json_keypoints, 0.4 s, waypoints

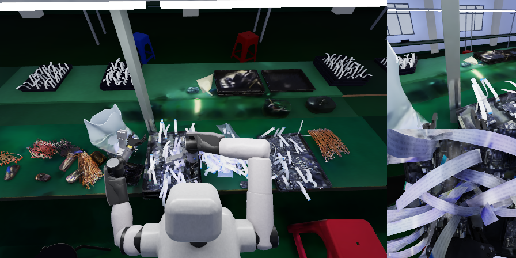R 356 13 89, -18 0 -98, 98 0 -18, 40. L 572 330 200, 94 -24 -24, -26 -97 -3, 70. Camera -99 20 1077, 63 -2 -78, -3 -100 0
{"right": {"points": [378.1, 12.5, 206.7, 326.5, 12.8, 94.2, 385.7, 12.9, 83.2]}, "left": {"points": [459.3, 359.4, 229.6, 560.3, 286.7, 198.9, 583.6, 374.0, 201.8]}}

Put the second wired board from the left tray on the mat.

{"right": {"points": [377.7, 12.9, 214.0, 331.2, 12.6, 100.6, 380.5, 12.8, 91.5]}}
